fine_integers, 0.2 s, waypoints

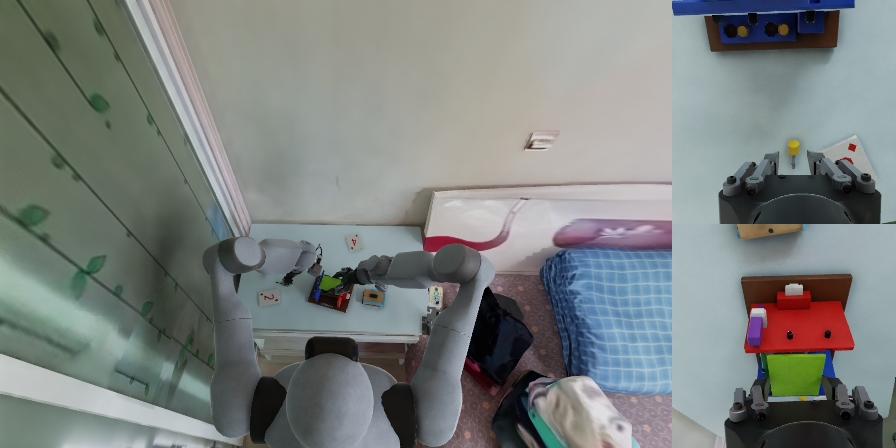R 498 36 92, 16 62 -77, -97 26 1, 59. L 529 228 39, 9 34 -94, -96 26 1, 32. Camera -103 -24 1396, 56 3 -83, 3 -100 -2
49838,3553,9232,-15407,20112,5661,5864,52907,22836,3915,-17266,22636,3148,3230

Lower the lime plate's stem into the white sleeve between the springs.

49838,3553,8832,-15442,20103,5646,4486,52941,22848,4003,-17298,22695,2972,3280
